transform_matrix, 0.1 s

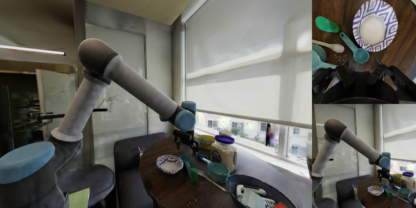R 640 2 72, 8 15 -99, -42 90 11, 85. Camera 219 -458 401, 44 89 -7, 90 -44 -1
matrix: -0.902 -0.425 0.076 0.640 -0.410 0.899 0.154 0.002 -0.134 0.108 -0.985 0.072; gripper: 0.085

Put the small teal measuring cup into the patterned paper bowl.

matrix: -0.904 -0.421 0.072 0.639 -0.407 0.900 0.157 0.004 -0.131 0.112 -0.985 0.067
